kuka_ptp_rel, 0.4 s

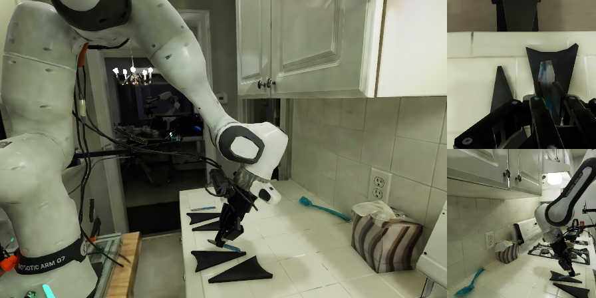R joints 6 14 -6 -133 4 120 0, 387 7 76, -47 5 -88, 4 100 4, 17. Camera 282 -526 462, 22 95 -23, 97 -24 -4

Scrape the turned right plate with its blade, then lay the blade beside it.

PTP_REL {A1 0.72, A2 -0.31, A3 1.54, A4 -4.55, A5 2.22, A6 -3.88, A7 1.56}
GRIP(0.3)
